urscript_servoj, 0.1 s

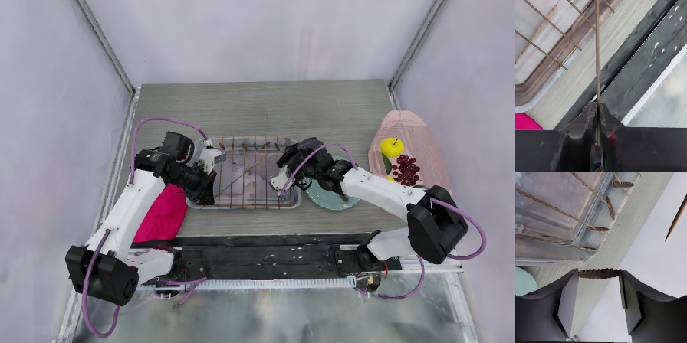R joints 37 79 46 -8 -4 -93, 327 -85 133, 56 50 -66, 48 45 75, 45. L joints -18 69 63 -67 32 21, 172 167 173, 6 -59 -81, -70 -60 38, 2. Camera -154 37 941, 47 -1 -88, -5 -100 -1
servoj([0.6482, 1.3776, 0.8028, -0.1454, -0.0616, -1.6318]) # right
rq_move(122) # right
servoj([-0.3123, 1.2002, 1.0928, -1.1777, 0.5626, 0.3628]) # left
rq_move(250) # left

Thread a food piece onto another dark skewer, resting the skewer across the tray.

servoj([0.6551, 1.3825, 0.8146, -0.1496, -0.0545, -1.6255]) # right
rq_move(128) # right
rq_move(255) # left
